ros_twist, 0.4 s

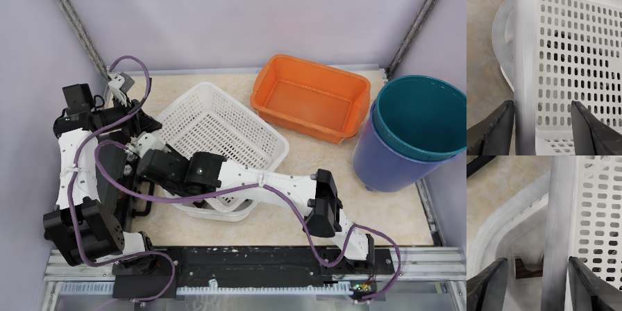R 193 201 231, 58 46 -67, 74 -64 21, 40. L 336 264 267, 56 -73 -40, -65 -68 34, 39. Camera -164 14 968, 48 3 -88, 0 -100 -4

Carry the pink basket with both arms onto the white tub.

right_twist: {linear: {x: -0.025, y: -0.017, z: 0.032}, angular: {x: 0.00, y: -0.01, z: -0.02}}
right_gripper: {position: 0.040}
left_twist: {linear: {x: 0.000, y: 0.001, z: 0.002}, angular: {x: 0.01, y: 0.00, z: 0.00}}
left_gripper: {position: 0.040}
